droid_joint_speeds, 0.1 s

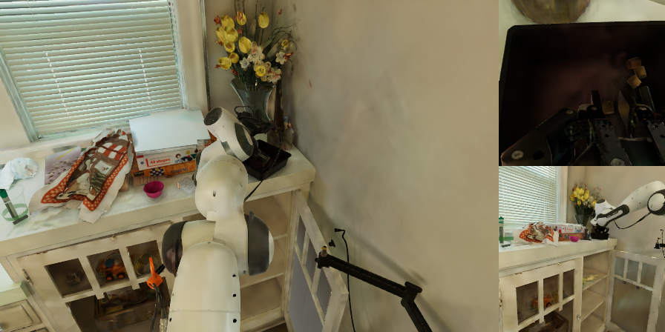R joints -35 62 -4 -41 -33 130 -118, 676 -619 32, 9 -64 -76, -99 -15 0, 25. Camera -123 -2 718, 67 -46 -58, -57 -82 0

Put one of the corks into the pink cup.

[0.01, 0.01, -0.03, -0.08, -0.05, 0.10, 0.09, 0.72]
